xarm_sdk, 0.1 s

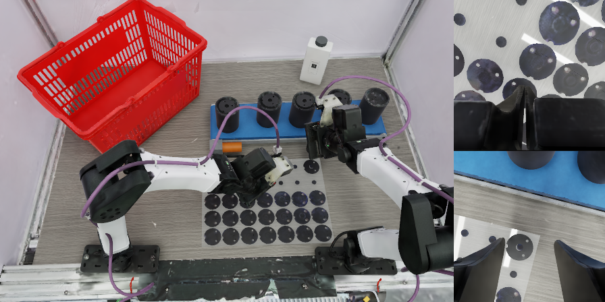R 309 -237 87, 66 19 -72, 28 -96 1, 60. L 174 -50 40, 27 -45 -85, -86 -52 0, 0. Camera -201 4 945, 50 3 -87, 1 -100 -2
right.set_servo_cartesian([309.0, -236.9, 87.3, 179.4, -43.6, 16.5])
right.set_gripper_position(586)
left.set_servo_cartesian([174.3, -50.2, 40.5, 179.7, -31.4, -58.8])
left.set_gripper_position(0)

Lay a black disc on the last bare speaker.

right.set_servo_cartesian([299.1, -216.9, 64.5, 179.8, -48.5, 18.3])
right.set_gripper_position(575)
left.set_servo_cartesian([176.6, -53.6, 38.7, 180.4, -31.7, -60.0])
